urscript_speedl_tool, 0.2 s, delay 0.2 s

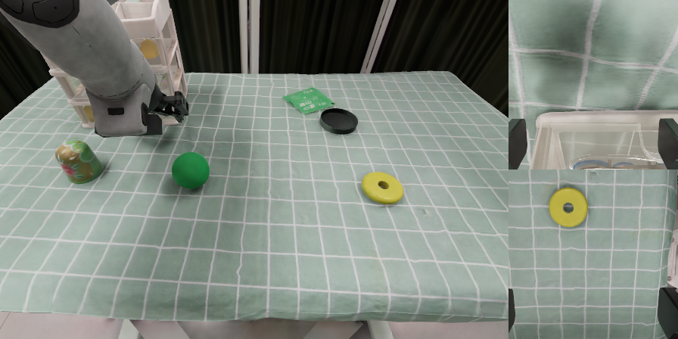R 197 29 246, -2 100 -2, -4 -2 -100, 85. L -201 315 448, -5 82 57, -100 0 -9, 78. Camera 343, 1 73 69, 100 -1 0

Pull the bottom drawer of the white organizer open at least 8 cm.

speedl(in_tool([0.000, 0.000, 0.000, 0.00, 0.00, 0.00]), a=5) # right
rq_move(0) # right
speedl(in_tool([-0.001, -0.001, -0.003, 0.01, 0.01, -0.01]), a=5) # left
rq_move(153) # left
